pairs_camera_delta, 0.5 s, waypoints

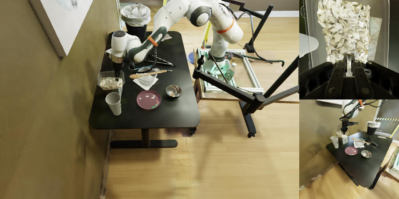R -229 -148 1173, -18 63 76, -9 -78 62, 10. Camera 1037, 0 -60 -80

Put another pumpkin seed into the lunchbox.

position x=-5 y=+3 z=-5 rotation rx=-0.3 ry=-1.5 rz=-0.9 grip=-10
